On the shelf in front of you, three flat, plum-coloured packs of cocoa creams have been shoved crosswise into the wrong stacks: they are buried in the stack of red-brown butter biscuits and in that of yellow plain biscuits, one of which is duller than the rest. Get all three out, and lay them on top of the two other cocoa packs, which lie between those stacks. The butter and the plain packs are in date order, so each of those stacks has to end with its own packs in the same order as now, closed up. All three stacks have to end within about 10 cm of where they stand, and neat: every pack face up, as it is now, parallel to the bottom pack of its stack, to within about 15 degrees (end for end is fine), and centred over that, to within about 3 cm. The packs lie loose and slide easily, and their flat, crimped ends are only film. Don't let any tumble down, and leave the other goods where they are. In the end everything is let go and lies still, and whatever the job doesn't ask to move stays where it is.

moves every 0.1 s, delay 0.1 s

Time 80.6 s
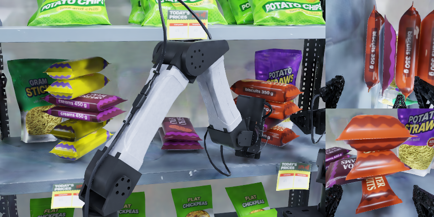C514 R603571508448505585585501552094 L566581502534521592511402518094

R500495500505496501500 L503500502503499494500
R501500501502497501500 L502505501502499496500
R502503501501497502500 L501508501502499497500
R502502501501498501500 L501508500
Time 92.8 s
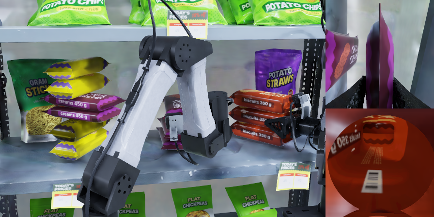C514 R589579526429500570570499571093 L516566503463495593493401492034

R518497471500496499500 L501533504491498507490
R520495469500495499500 L501533504491499507490
R522494467501495499500 L501531503491499507490
R522493468501496498500 L500525502492499507490
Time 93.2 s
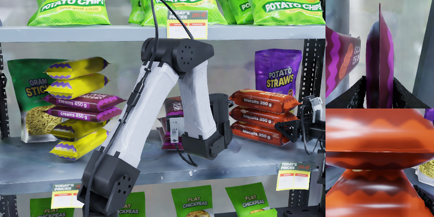C514 R597580519430500571571500570093 L517570504463497593495400495034

R514492475501495498500 L500517502494499505490
R510492479500498499500 L500510501496500503490
R508491482499500500500 L500504500498500502490
R506491484 L500502500
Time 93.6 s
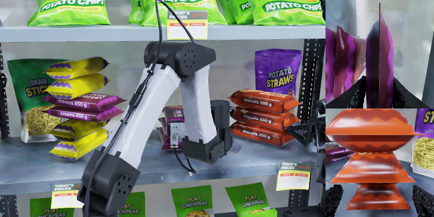C514 R602582513431501572572503569093 L517574504462500593500400499034

R509488488500503500500
R510487491500506499500
R508488492500505499500
R507485493502505498500
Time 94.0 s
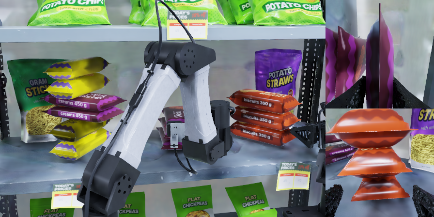C514 R604581510433502575575505567093 L517574504462500593500400500034

R505486494503505498500
R503488493503504498500
R502489494504503498500
R502491495504502497500
